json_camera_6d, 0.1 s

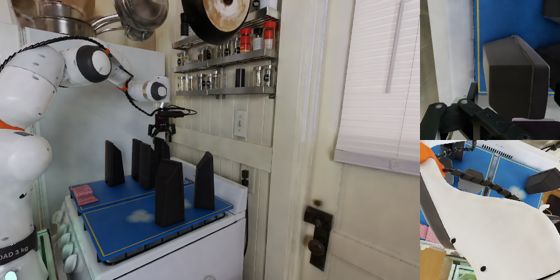R -256 18 1162, -3 98 18, -77 9 -63, 87. Camera 444, 3 -98 -17
{"arm": {"position": [-0.256, 0.018, 1.162], "rotation": [0.634, 0.158, -0.757, -0.772, 0.089, -0.629], "gripper": 0.087}}

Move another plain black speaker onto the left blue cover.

{"arm": {"position": [-0.229, -0.017, 1.107], "rotation": [0.583, 0.151, -0.798, -0.812, 0.081, -0.578], "gripper": 0.086}}
